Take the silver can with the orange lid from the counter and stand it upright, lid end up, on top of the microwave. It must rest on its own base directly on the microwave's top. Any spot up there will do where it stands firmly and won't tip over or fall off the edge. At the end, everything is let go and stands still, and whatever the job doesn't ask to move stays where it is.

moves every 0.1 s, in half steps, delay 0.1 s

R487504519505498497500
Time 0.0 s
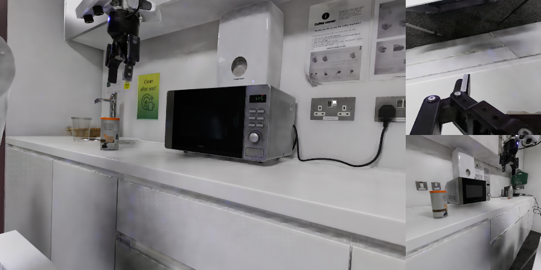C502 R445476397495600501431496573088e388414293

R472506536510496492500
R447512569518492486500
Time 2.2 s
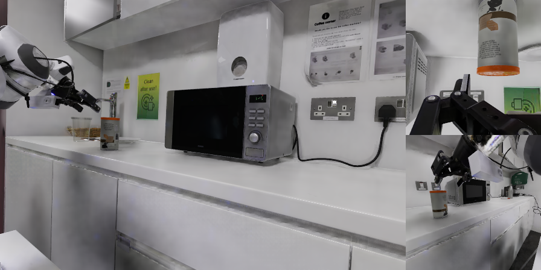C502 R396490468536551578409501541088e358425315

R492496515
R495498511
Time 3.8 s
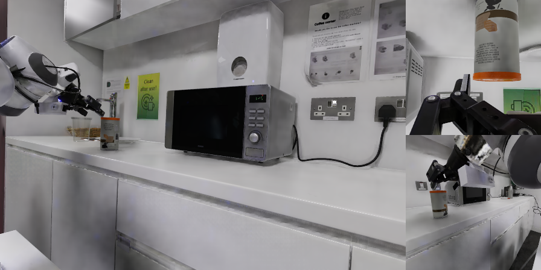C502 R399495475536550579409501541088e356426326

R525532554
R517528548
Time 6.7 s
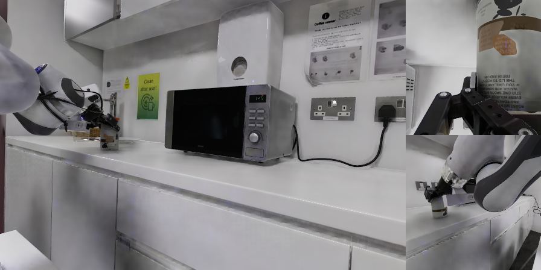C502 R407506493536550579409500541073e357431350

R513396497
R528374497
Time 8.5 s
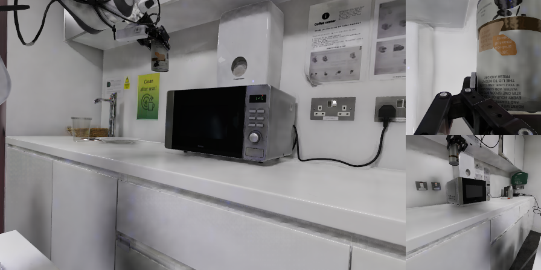C502 R458422493541545579411500546073e397405334

R659572539488488505490
R642582541490488506490
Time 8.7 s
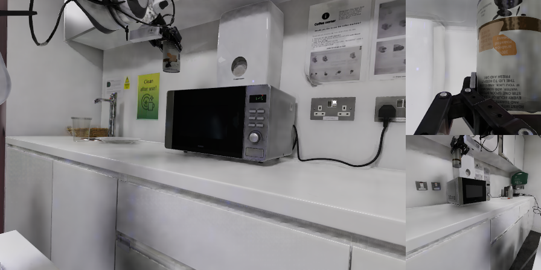C502 R470423493541546579411500546073e404404337

R624590540490488506490
R591594540492488506490
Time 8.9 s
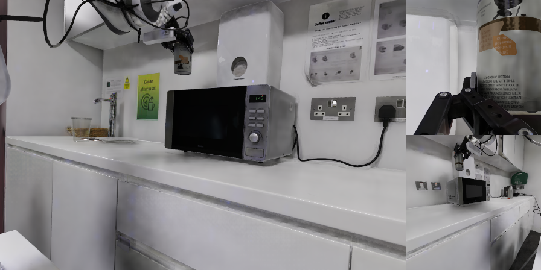C502 R481425494541547578411501546073e410404339

R565592537493488504490
R537578532493488502490
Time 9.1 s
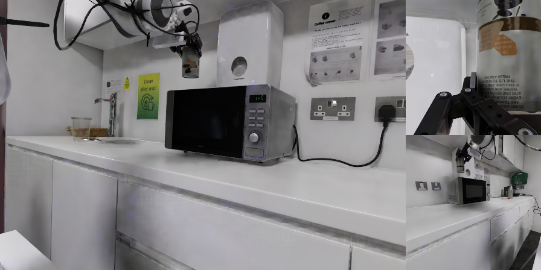C502 R488428495540547578411500546073e416404342

R520568528493488502490
R509558523493490502490
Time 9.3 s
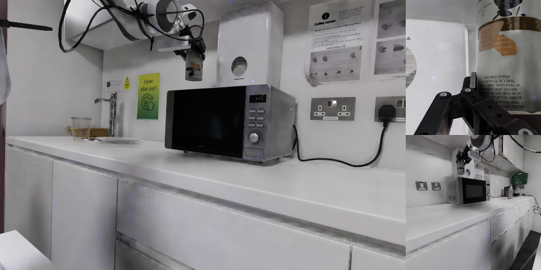C502 R490430496540547579411500545073e418404343

R505554520493490502490
R504556517493492502490
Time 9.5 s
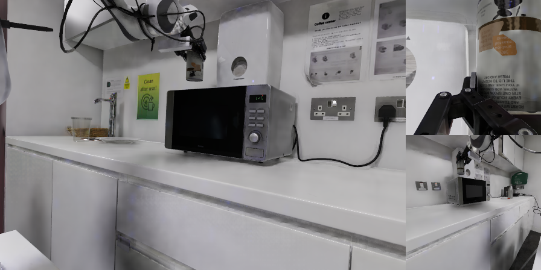C502 R491430496539547579411500545073e419404343

R504558517493492502490
R504554516493492502490
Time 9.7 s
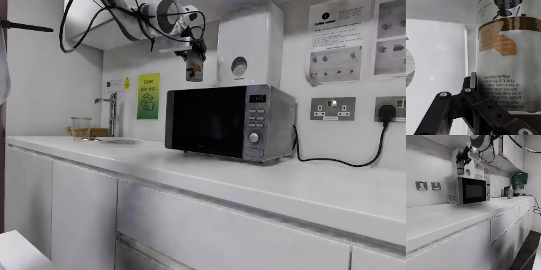C502 R491431497539548579410500544073e420405344

R505542512496494501490
R505522505
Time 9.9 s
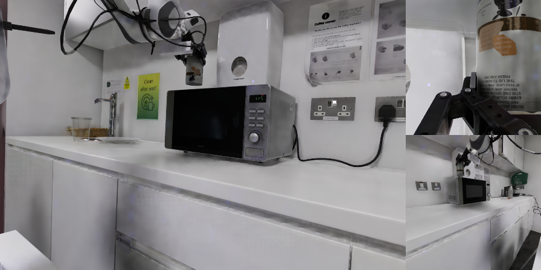C502 R491435498536550579409499542073e422405345

R502506500
R499494498
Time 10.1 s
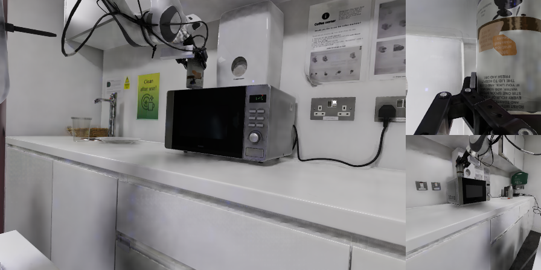C502 R492438499535550579409500541073e423405345

R497490495
R497492495
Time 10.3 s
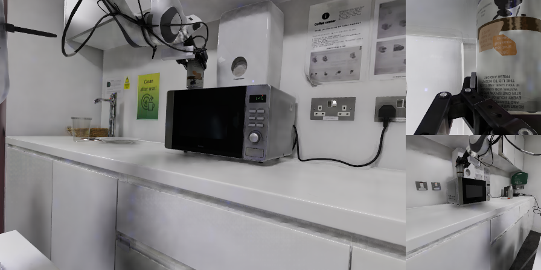C502 R492438499535550579409500541073e423405346

R500492494
R500496494
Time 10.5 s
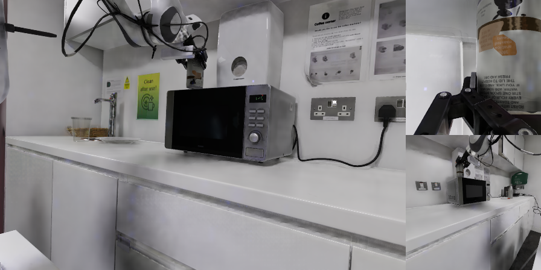C502 R491438499535550579409500541073e423405346

R500496494
R499500496
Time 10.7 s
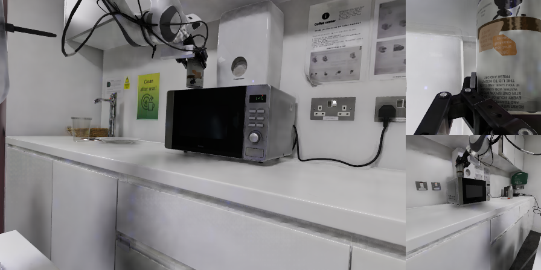C502 R491437499536549579409500541073e423405345

R499502496
R499504496
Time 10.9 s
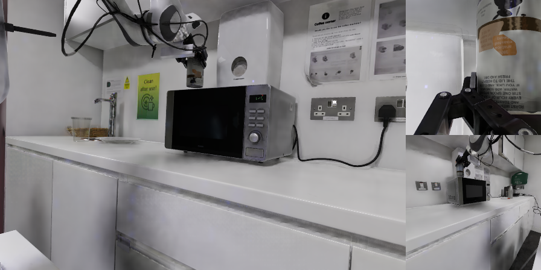C502 R491436499536549579409500541073e423405345

R501506496
R499506496
R501516496
R503524497
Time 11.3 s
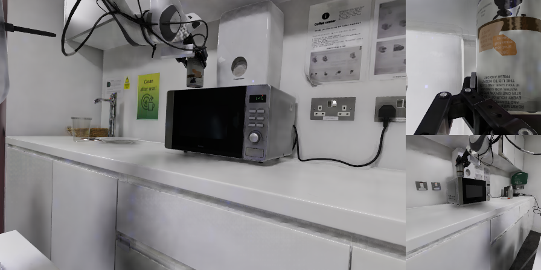C502 R491436499536549579409500541073e423405345

R505528497
R504520499
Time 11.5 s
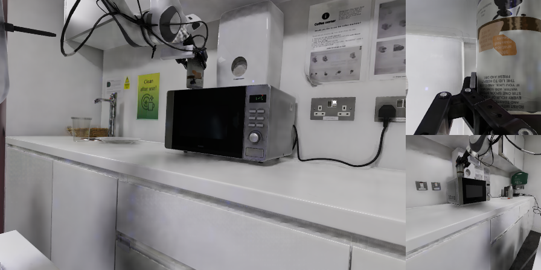C502 R492438498536550579409500541073e423405345

R505516503
R505514505
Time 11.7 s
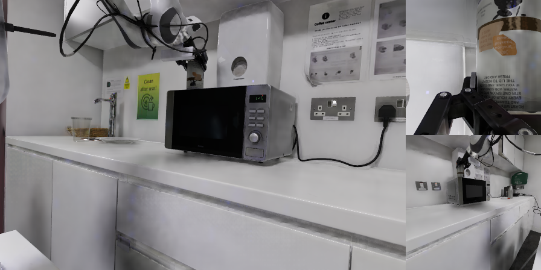C502 R492440498536551578409500541073e423405345

R507516506
R506520508
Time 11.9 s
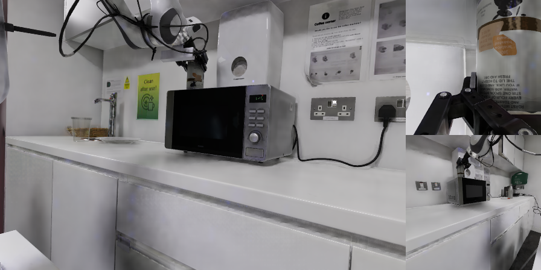C502 R492441498536551578409500542073e423405345

R506516508
R504512509
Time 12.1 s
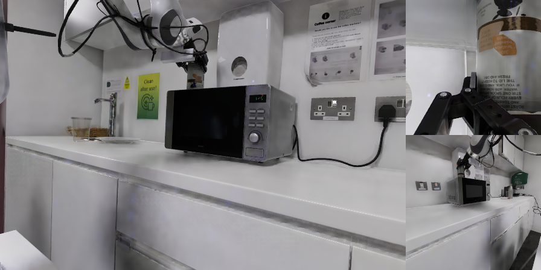C502 R492442497536552578409500542073e423405345

R503506511
R503506513
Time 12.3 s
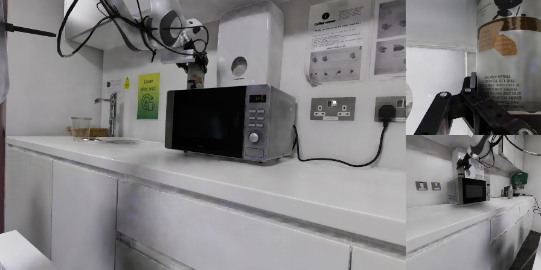C502 R492443497536551578409500542073e423405345

R503506513
R503506513
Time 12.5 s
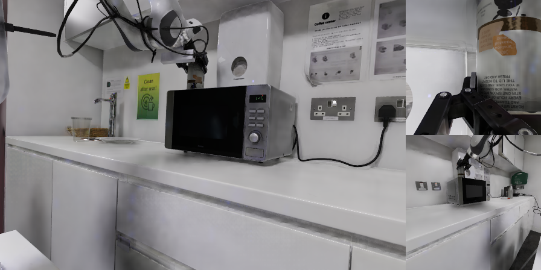C502 R492443497536551578409501542073e423405345

R503506511
R502506509
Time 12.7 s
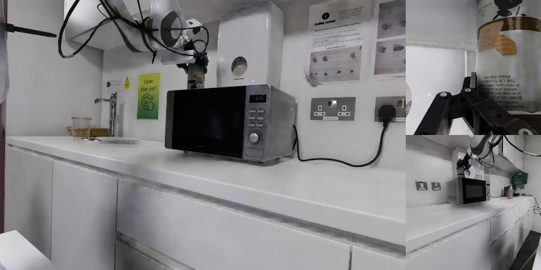C502 R493443498536550579409501542073e424405346

R500506506
R499506504
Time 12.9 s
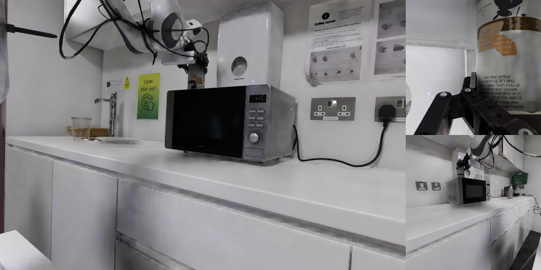C502 R493442498536549579409500542073e424406346

R499506504
R499506504
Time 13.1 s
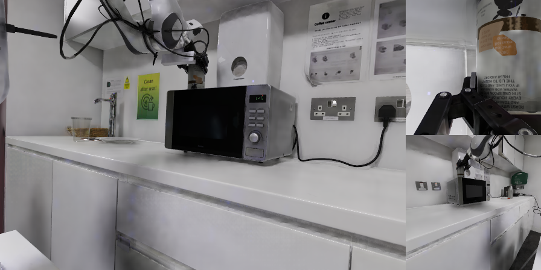C502 R493442498536549579409500542073e424406346

R500506502
R500506502
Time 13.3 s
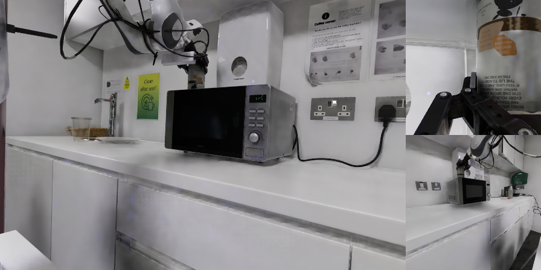C502 R493443498536549579409500542073e425406346

R498506500
R498506500
R498506500
R498506500
R498506500
R498506500498500501515
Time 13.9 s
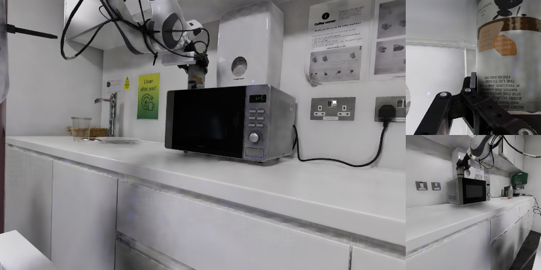C502 R493443499536549579409500542073e425406346

R498506500498500501515
R497504497498500501515
